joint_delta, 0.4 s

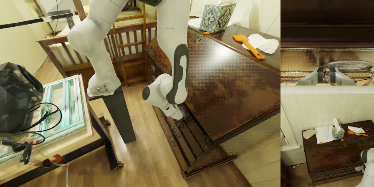R joints -27 48 -11 -132 141 130 -126, 376 -253 -74, 71 -1 -70, -3 -100 -1, 12. Camera 69 -627 528, 14 68 -72, 95 -29 -9

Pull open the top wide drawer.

R500502499503498501501488
